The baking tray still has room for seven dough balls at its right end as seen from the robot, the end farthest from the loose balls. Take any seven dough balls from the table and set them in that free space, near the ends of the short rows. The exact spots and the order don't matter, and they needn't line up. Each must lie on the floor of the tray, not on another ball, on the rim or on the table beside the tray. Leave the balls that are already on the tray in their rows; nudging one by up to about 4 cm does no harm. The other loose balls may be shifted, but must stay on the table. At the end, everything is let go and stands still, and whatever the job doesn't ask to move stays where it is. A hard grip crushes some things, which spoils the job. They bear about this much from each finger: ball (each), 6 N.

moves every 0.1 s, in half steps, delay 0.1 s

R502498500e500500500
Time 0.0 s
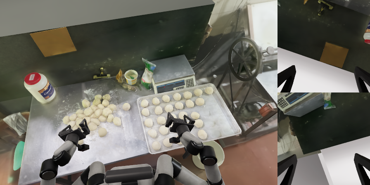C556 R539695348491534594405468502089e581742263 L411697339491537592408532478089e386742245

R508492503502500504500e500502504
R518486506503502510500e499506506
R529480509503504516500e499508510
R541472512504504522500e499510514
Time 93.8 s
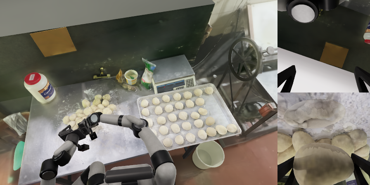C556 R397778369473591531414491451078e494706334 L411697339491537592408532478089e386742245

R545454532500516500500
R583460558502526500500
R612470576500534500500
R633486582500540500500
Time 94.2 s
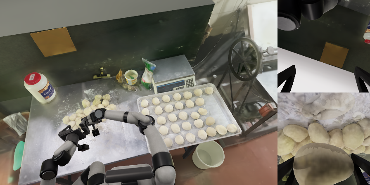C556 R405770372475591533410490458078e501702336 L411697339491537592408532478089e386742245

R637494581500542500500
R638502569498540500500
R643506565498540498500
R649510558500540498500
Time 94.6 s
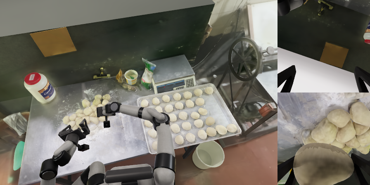C556 R430767388483591537402488484078e520698338 L411697339491537592408532478089e386742245

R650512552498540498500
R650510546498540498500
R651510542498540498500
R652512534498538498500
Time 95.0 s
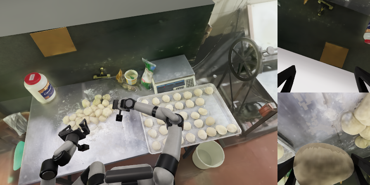C556 R461766400494592540402487516078e539695334 L411697339491537592408532478089e386742245

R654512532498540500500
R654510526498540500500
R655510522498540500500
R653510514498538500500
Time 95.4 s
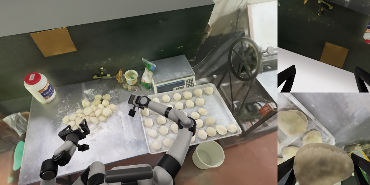C556 R491767407505592538410487542078e552692328 L411697339491537592408532478089e386742245

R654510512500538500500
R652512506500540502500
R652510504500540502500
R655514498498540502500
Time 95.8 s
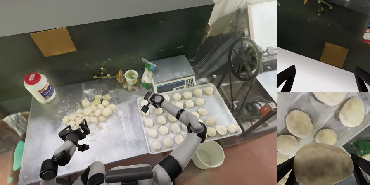C556 R520766410514592536425486564078e561689320 L411697339491537592408532478089e386742245

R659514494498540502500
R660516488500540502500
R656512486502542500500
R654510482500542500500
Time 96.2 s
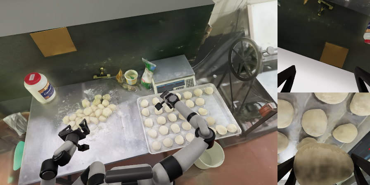C556 R546766410520593531442486580078e568688314 L411697339491537592408532478089e386742245

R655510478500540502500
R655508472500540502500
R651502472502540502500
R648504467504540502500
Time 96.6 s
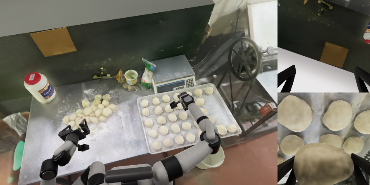C556 R576767406527593524467486593078e572688308 L411697339491537592408532478089e386742245

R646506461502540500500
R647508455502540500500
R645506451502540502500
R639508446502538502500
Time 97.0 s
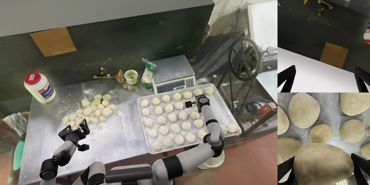C556 R609767398532593516497484599078e575689305 L411697339491537592408532478089e386742245

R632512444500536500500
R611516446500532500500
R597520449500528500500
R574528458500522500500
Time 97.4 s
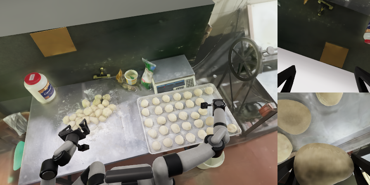C556 R634767389535593510521482596078e577693306 L411697339491537592408532478089e386742245

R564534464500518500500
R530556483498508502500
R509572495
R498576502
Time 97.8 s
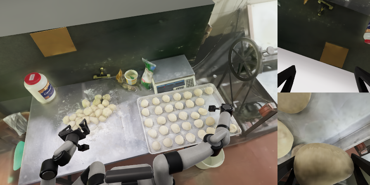C556 R645774382534594506532482593078e577697308 L411697339491537592408532478089e386742245

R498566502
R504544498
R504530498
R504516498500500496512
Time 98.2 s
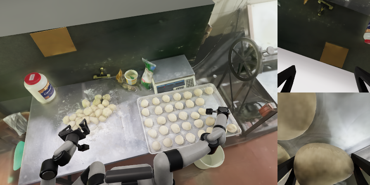C556 R644784383534594505532483593078e576703312 L411697339491537592408532478089e386742245

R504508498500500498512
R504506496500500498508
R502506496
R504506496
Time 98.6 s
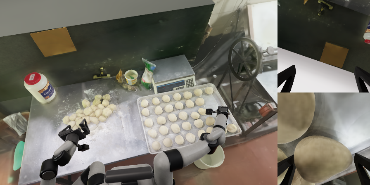C556 R644785383534594506532483593089e576704312 L411697339491537592408532478089e386742245

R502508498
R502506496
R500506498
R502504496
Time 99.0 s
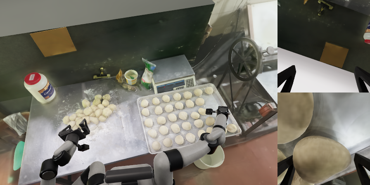C556 R644785383534594507531482593089e576704312 L411697339491537592408532478089e386742245

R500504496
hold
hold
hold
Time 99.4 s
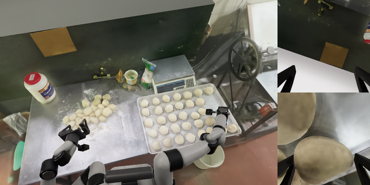C556 R644785383535594506531482593089e576704312 L411697339491537592408532478089e386742245

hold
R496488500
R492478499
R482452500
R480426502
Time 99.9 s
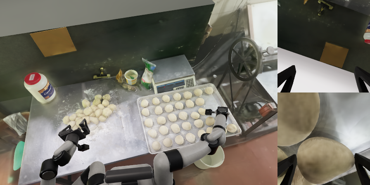C556 R643784382535594506531483594089e576702310 L411697339491537592408532478089e386742245

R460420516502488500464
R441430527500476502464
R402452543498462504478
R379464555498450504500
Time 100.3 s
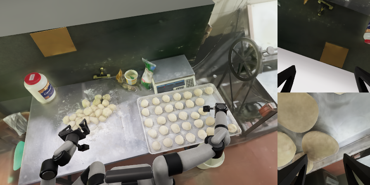C556 R634771386534594510521483596053e577693305 L411697339491537592408532478089e386742245

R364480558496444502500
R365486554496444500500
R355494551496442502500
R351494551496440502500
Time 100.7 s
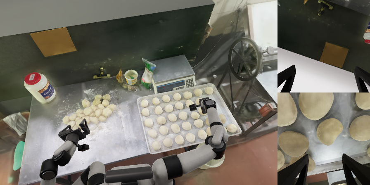C556 R607769396527595518484486598052e576689303 L411697339491537592408532478089e386742245

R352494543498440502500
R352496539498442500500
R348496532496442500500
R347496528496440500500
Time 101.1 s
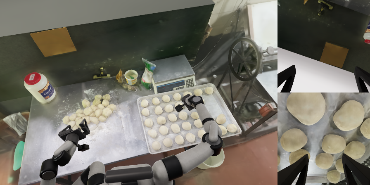C556 R578769404518595524446489584052e573689307 L411697339491537592408532478089e386742245

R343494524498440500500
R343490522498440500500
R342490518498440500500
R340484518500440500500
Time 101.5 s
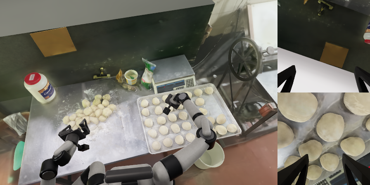C556 R548771406508596525417492555052e568690315 L411697339491537592408532478089e386742245

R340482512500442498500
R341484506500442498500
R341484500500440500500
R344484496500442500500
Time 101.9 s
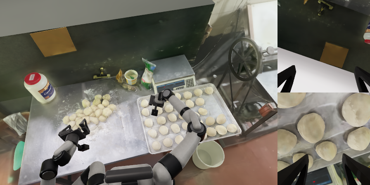C556 R517770405499597524402495517052e559693324 L411697339491537592408532478089e386742245

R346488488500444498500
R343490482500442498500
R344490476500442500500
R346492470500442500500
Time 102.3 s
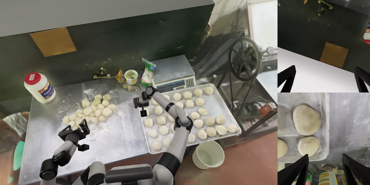C556 R488769402492597522403497476052e545696333 L411697339491537592408532478089e386742245

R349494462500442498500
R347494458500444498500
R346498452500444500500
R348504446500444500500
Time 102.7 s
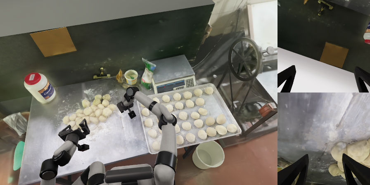C556 R459769395487598518420500440052e526702339 L411697339491537592408532478089e386742245

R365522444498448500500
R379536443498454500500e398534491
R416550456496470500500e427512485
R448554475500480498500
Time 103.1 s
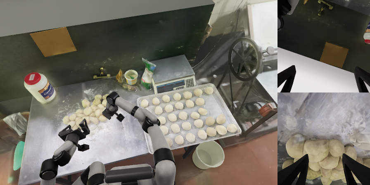C556 R435775384482598511445499416052e507710339 L411697339491537592408532478089e386742245

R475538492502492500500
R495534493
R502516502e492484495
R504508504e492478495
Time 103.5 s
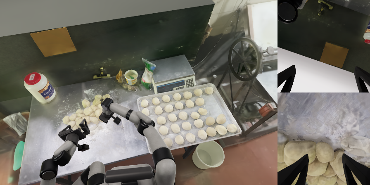C556 R429782381481598510451499413052e501712338 L411697339491537592408532478089e386742245

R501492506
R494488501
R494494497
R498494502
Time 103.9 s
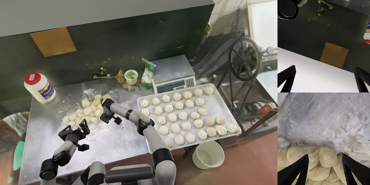C556 R431783382482598510450500413052e500710337 L411697339491537592408532478089e386742245

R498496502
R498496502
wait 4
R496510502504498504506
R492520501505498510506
